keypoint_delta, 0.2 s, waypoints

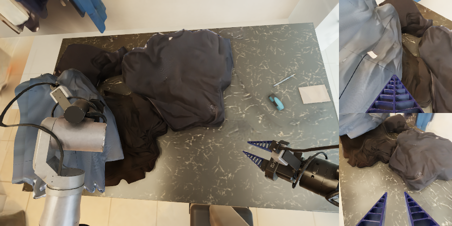R 189 620 59, -73 52 45, 52 0 85, 35. L -363 551 198, -43 74 51, 78 1 63, 0. Camera 896, -12 95 29, 99 13 0

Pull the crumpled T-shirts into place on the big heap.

R500500500498500496502500504 L479497491495498499495498498
